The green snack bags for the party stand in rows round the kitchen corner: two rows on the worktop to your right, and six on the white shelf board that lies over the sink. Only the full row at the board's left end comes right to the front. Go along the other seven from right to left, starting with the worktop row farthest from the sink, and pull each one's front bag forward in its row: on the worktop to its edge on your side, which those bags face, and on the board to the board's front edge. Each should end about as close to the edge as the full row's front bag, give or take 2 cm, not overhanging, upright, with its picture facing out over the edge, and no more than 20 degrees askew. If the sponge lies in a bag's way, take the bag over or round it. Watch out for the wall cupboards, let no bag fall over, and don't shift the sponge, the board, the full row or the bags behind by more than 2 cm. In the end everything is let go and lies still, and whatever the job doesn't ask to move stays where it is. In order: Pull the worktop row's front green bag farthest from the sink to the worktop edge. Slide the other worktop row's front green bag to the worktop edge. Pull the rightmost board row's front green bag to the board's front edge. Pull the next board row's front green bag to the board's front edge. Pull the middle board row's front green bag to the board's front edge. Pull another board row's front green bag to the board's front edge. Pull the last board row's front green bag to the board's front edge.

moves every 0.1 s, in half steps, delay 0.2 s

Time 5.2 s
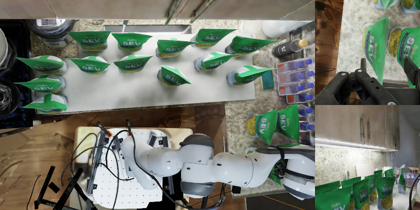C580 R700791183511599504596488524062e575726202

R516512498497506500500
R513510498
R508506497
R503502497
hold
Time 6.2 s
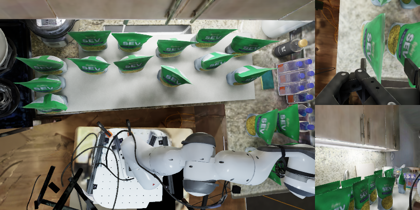C580 R703793182512599502597488520062e577727203

R496500504
R496500504
R497500503
R496500501
R496498501
R497498500
R501524490500500500493
R508548480500502500493
R515574470500502500486
R522594466500502500491
R521582470499500499493
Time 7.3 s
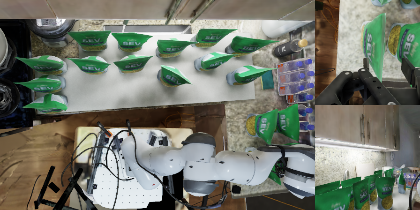C580 R703797181511599503597488519052e578728203

R520578480
R515572490
R513552496
R511552497
R510550496
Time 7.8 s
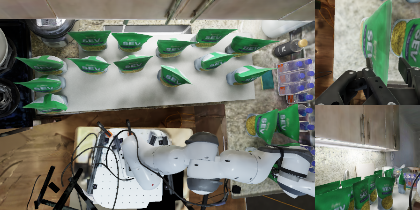C580 R706809178511599502598488518046e581731204

R508550494
R507542493
R507530493499498499460
R506518494499498499460
R506510494499498499460
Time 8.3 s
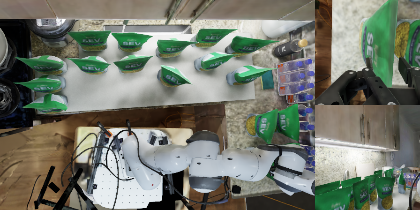C580 R707816178511599502598488518044e583732204

R504508493499498499467
R504508493499498499477
R504508493499498499486
R503506494499498499491
R503506494500498500491
